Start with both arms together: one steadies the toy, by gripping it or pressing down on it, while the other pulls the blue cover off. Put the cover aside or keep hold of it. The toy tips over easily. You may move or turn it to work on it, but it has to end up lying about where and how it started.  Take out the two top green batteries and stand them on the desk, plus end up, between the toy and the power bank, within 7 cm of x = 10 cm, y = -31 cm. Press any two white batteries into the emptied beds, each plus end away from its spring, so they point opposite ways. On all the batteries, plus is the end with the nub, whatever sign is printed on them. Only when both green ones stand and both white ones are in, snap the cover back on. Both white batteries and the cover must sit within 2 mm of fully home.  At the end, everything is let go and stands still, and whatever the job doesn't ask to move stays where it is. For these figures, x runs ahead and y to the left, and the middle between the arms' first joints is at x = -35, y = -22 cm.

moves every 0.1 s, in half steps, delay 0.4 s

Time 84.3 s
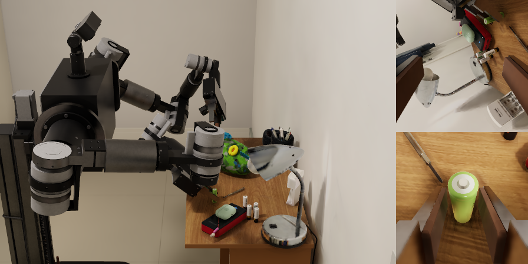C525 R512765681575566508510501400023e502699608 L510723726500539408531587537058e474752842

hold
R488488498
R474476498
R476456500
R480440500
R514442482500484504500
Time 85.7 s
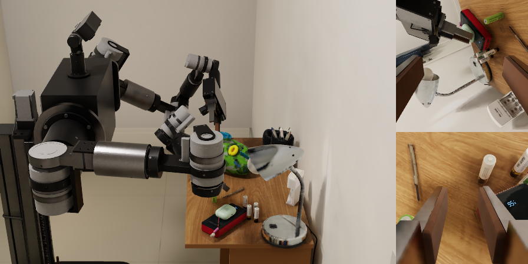C525 R521750670561573531547499412021e502685569 L509723726500539408531587537058e474752842

R500504500
hold
hold
R508514506
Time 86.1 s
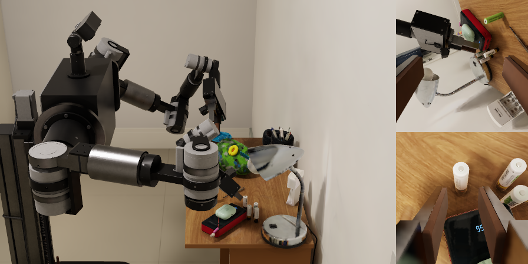C525 R529755666555575536555500417021e499685556 L509723726500539408531587537058e474752842

R518524512
R520528514
R520530514
R518528514
R518524512
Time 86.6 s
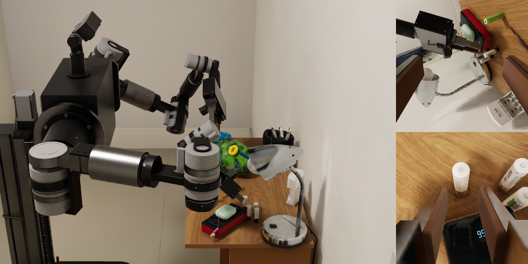C525 R530757667555575536555500417021e500686557 L509723726500539408531587537058e474752842

R510512506500500500488
R500504502500500500488
hold
hold
